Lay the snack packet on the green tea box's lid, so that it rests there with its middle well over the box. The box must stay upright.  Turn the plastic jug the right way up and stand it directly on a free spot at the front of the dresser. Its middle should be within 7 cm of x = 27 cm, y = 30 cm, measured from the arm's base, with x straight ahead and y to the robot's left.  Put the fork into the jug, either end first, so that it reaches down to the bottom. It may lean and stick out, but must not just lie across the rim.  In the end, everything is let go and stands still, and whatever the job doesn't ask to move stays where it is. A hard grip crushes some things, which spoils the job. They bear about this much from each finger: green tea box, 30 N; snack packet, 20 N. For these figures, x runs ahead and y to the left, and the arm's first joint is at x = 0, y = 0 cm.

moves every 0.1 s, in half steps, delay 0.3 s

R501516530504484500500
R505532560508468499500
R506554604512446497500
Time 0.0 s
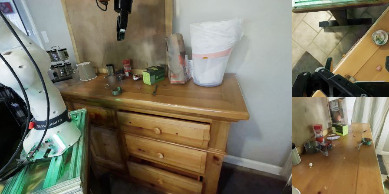C527 R466512420477595481470511595087e384435368

R505570634516432498500
R507580650518422498500
R510584654518418498500
R514584653518418498500
R518582653518416498500
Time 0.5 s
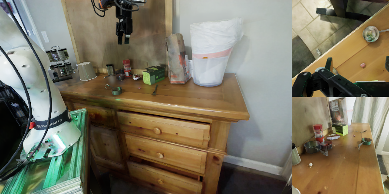C527 R467521438485597483441505581087e389435372

R522578655516416496500
R524574658518416496500
R525574660518416496500
R525576662518416496500
R525576642514428496500
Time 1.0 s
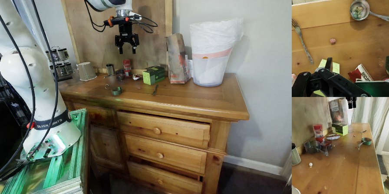C527 R468537467495599491408499540087e402436381

R522578622512440499500
R522564584506460499500
R520548554504474500500
R518524532502486498500
R514504520502492498500
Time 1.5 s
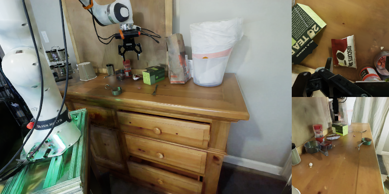C527 R469553490499600499400499498087e415440392

R512492515502494498500
R509488511
R509490511
R507492509
R507494507
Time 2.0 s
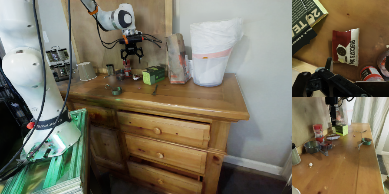C527 R470557493499600500400499494087e420443396

R504498504
hold
hold
hold
hold
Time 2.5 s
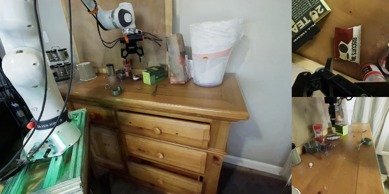C527 R471555494500600501400500492087e420443396

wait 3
R504518500
R508540501500504500500
R515570504
R521592508500508500500
R521602506500510500500
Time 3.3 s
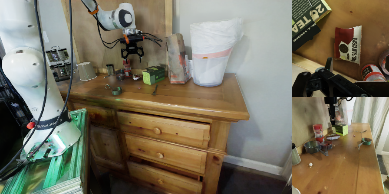C527 R471557494500600500400500491087e422444397

R517602506502510498500
R511590507502510498500
R505576505502508498500
R501558506502508498500
R500544504502506498500
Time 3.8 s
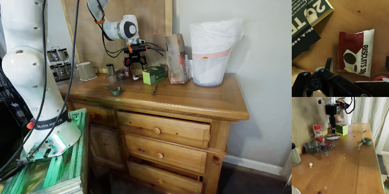C527 R474574495499600499400499493087e428449402

R500528504502506496500
R502518504502506496500
R502508504502506496500
R502504502502506496500
R504502502502506496500
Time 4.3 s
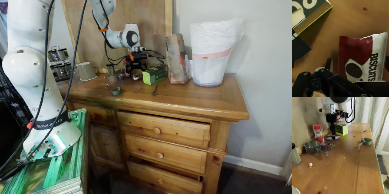C527 R474583495498600499400498493087e432453405

R504502502502506496500
R504502502502508496500
R502502502502508498500
R502502500502506498479
R500500500502502498479
R500500498500502500481
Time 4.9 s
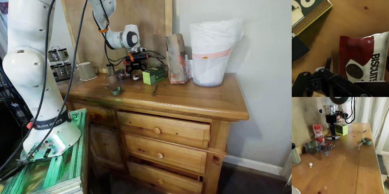C527 R474583495499600499400499495087e433453406

R498500496500500500492
R497502494
R497502494
R497486494
R497470494
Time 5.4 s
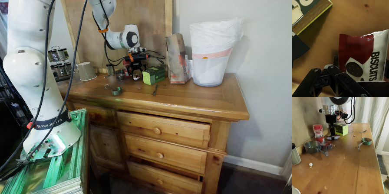C527 R475583496500600500400500496067e432452406

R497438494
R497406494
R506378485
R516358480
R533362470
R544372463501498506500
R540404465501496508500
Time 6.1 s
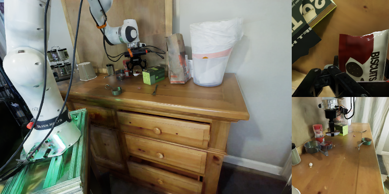C527 R477571495503600500400503497067e428449402

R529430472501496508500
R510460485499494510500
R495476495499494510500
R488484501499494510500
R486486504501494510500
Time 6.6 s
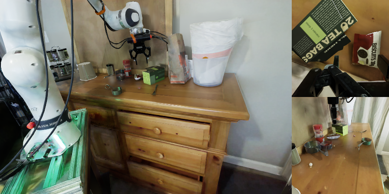C527 R486555490504600500400504498066e424444396

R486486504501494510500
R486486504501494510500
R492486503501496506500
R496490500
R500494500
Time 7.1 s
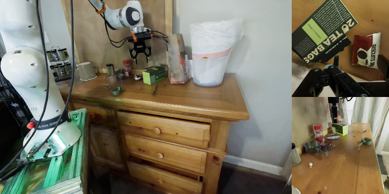C527 R485554490502600500400502497066e424444396

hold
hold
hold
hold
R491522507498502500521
